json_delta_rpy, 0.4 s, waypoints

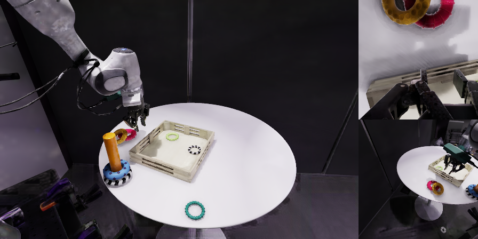R 544 150 105, 14 13 -98, 97 17 16, 42. Camera 185 -486 528, 61 63 -48, 72 -69 -1

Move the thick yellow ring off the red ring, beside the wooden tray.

{"arm": {"position": {"x": -36.1, "y": 113.9, "z": 1.6}, "rotation": {"roll": -6.1, "pitch": -5.9, "yaw": -4.0}, "grip": 0.48}}
